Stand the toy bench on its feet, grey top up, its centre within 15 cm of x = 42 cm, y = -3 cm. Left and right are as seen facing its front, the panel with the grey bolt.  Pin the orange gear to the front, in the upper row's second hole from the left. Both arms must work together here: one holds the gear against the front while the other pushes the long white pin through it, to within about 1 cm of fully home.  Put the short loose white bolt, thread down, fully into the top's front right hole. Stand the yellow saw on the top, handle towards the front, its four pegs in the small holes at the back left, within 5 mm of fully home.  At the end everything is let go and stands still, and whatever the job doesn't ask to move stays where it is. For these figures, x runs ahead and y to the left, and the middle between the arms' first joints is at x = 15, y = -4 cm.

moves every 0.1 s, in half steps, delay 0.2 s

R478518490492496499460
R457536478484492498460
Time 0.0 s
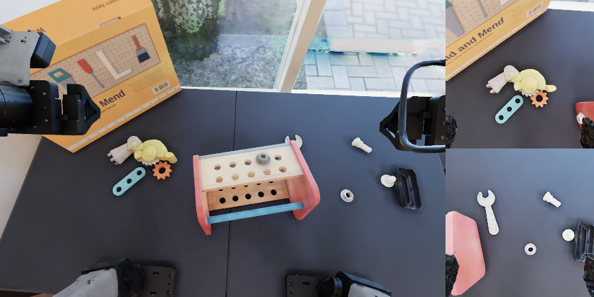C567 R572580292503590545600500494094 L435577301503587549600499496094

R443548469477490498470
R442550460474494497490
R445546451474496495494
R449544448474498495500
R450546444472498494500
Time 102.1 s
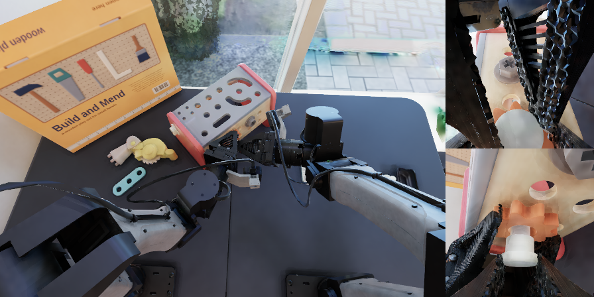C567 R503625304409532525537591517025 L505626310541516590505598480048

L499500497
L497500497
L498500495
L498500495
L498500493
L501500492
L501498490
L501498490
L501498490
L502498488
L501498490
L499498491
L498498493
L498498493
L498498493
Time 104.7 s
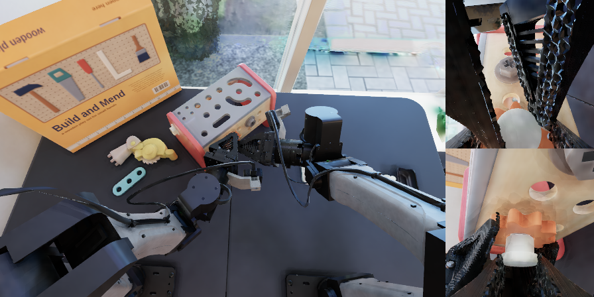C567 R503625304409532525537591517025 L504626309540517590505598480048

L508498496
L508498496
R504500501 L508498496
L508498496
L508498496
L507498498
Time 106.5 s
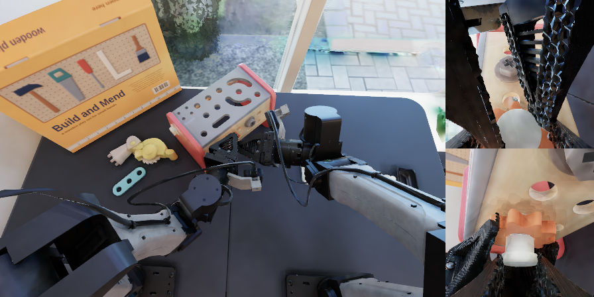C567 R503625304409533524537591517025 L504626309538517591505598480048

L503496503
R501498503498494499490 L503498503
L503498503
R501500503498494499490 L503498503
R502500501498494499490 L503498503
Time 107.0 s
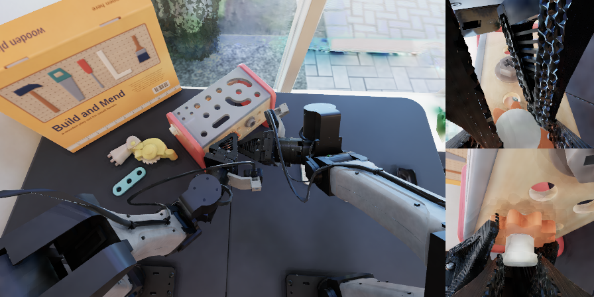C567 R503624304409535522538591515025 L504626309538517591505598480048

L503498503
R501500503498496499490 L503498503
L503498503
L503498503
L503498503
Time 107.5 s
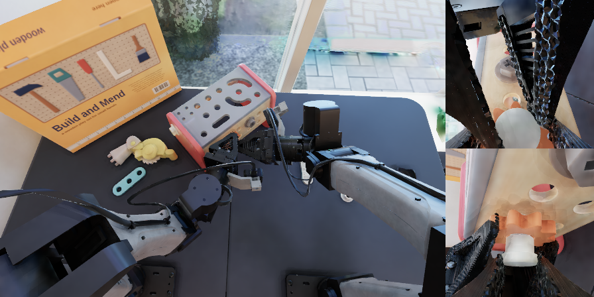C567 R503624304408535519538591515025 L504625309539517591505598480048

hold
hold
L494500506
L492500506
L492500506
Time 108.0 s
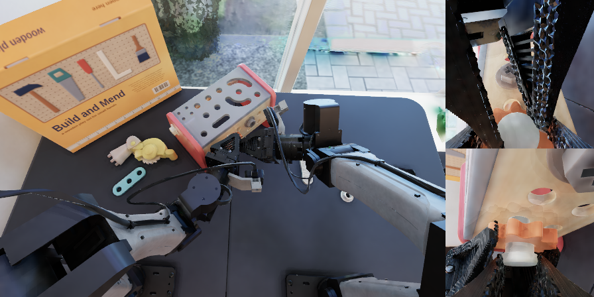C567 R503624304408535518538591515025 L506625308542516589505598480048

L492500506
L494500506
L494500506
L494500506
L494500506
L494500504
R497500501 L494500504
R497502503 L494500504
R496502505 L494500504
R494504506 L497500503
R493504508 L495502502
R494504511 L495502502
R493504512 L494502504
R493506514 L492504506
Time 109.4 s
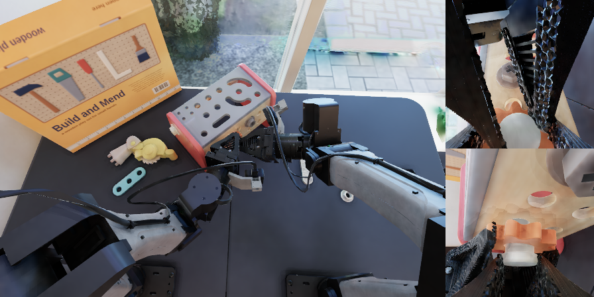C567 R503624305408535518538591515025 L505625309541516590505598480048

R493506514 L492504506
R493506514 L495502502
R495504513
R496504511
R499504510
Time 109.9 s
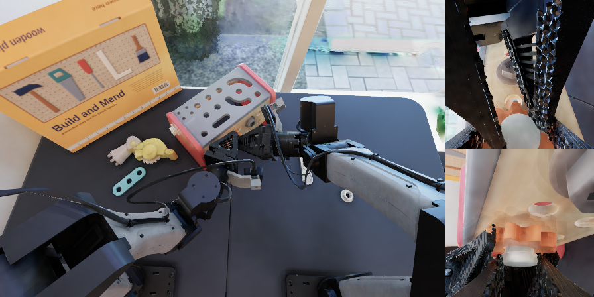C567 R502625306408534517537592516025 L505625310540517590505598480048

R499504510
R499504510
R499504510
R499504508
R499504508
R500504506 L501502496
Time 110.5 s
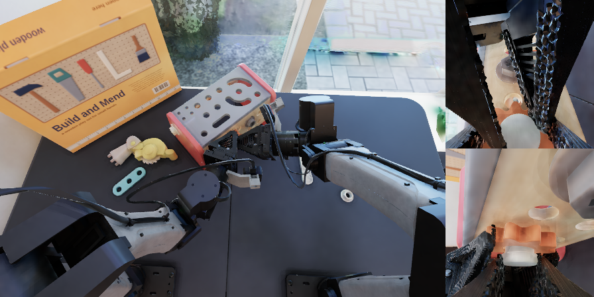C567 R502625307408534517537592516025 L504625310540517590505598480048

R502504505 L503500497
R502504505 L501500496
R503504503 L501500496
R503502503
R503504503
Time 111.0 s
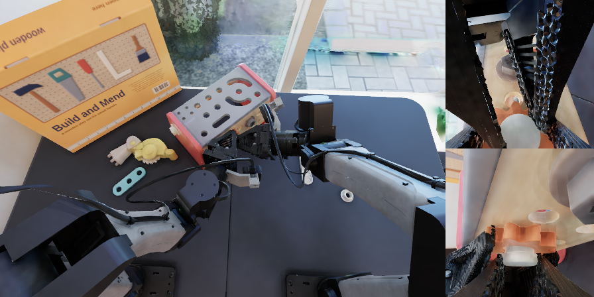C567 R501625307408534517537592515025 L504625310539516590505598480048

R503502503
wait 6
R501502503501500498514 L501500498500500500515
R501502503501500498512 L501500498500500500515
R501502503501500498510 L501500498500500500514
R499494497 L497504501
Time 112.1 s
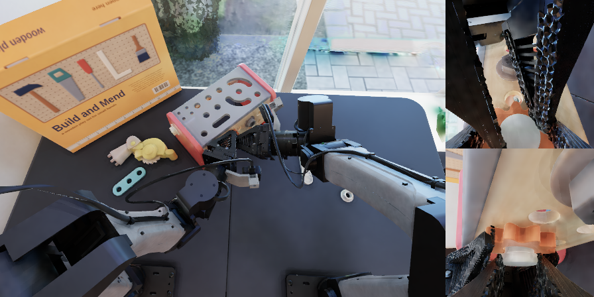C567 R501626307408535518538591515031 L504625310540516590505598480054

R498494495 L494504504
R498494495 L494504504
R516486491 L488500487
R536480488 L480498467
R552474485502496501500 L477492447
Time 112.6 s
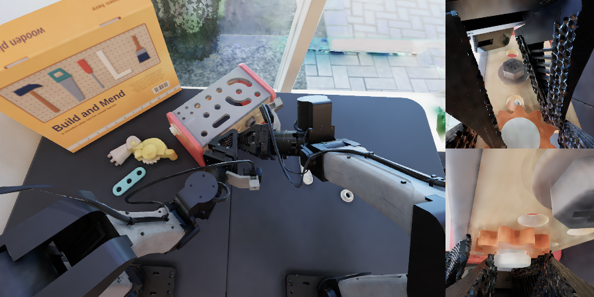C567 R502626308409536519539591514037 L505625309542515589505598481061

R564466481504496501500 L475486438498494499500
R562470488518498496500 L481488453491492497500
R551478493529496489500 L480502467481490495500
R537484503542494483500 L480514484472488496500
R536490513548496479500 L483524489465490496500
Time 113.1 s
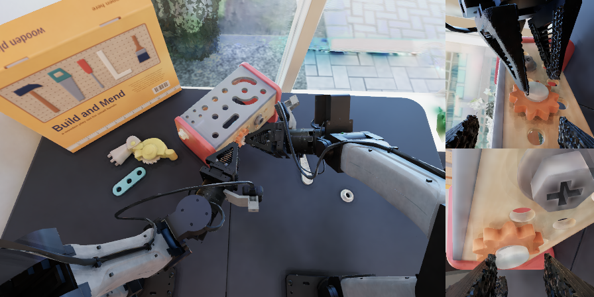C567 R512626309411541522544589515037 L505618298546511588509598483061

R539496522551500476500 L490526492462492495500
R545504529551504471500 L498518495460494492500
R549510535554506468500 L504510495460496488500
R554518539556508467500 L505506493458498487500
R557526542558510463500 L506506489455498484500
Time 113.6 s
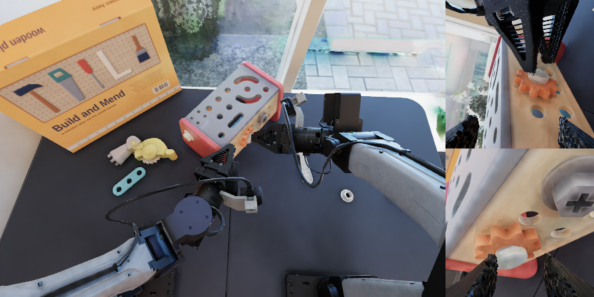C567 R515625311415544528552578536037 L503616296545519587517594470061

R563532544557514461500 L507504488453500483500
R567540545553518458500 L505502487450500480500
R572546547552522457500 L505500485446500479500
R578554549549524454500 L500506489456498486500
R582562549547528453500 L494514494469496493500
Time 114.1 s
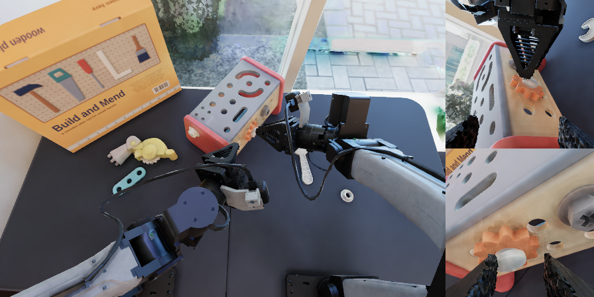C567 R519624317418541540557556560037 L507612293551530580529582451061

R584568545540530453500 L488522498478496501500
R578574537533530456500 L487516502484496503500
R575578529522530461500 L488510504489494502500
R570580519510528467500 L487506506491494501500
R542542509514512479500 L492500506494496500500
